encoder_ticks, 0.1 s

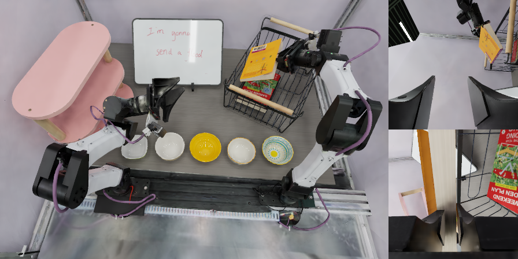R joints -9 102 86 -25 -44 49, 462 -234 248, 63 61 -47, -21 -45 -87, 15. L joints -15 65 23 73 64 66, 245 100 331, 13 -96 23, 9 -22 -97, 50. Camera -187 28 887, 46 2 -89, 6 -100 0
1947,3207,3027,1765,1542,2600,15,1880,2782,2306,2879,2776,2795,50

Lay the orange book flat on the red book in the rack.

1937,3200,2974,1833,1626,2590,0,1880,2782,2306,2879,2776,2795,50
